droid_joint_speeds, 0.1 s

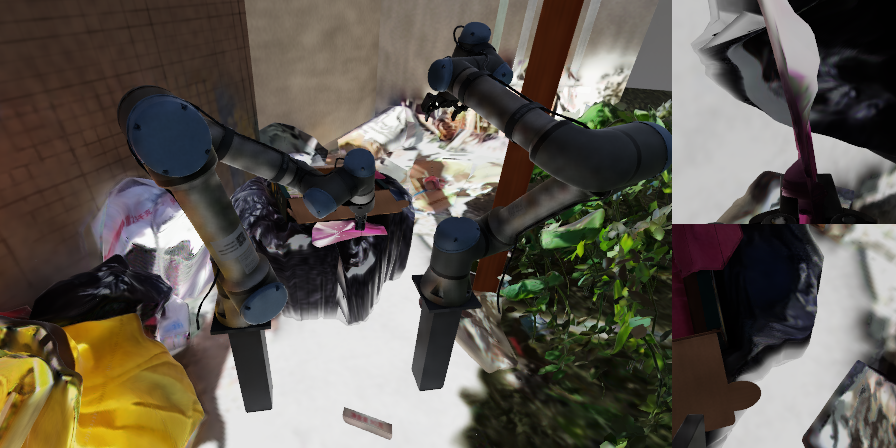R joints -72 -53 -112 -77 82 16, 370 -365 862, 49 1 -87, -1 -100 -2, 88. L joints -153 -75 -139 -35 112 -135, 153 -67 607, 49 -13 -86, 83 -22 51, 10. Camera -803 140 1192, 85 -11 -52, -13 -99 0

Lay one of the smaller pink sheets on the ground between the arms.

[0.00, 0.00, 0.00, 0.00, 0.00, 0.00, 0.00, -0.04, -0.85, -0.27, 0.90, 0.08, -0.45, 1.00]
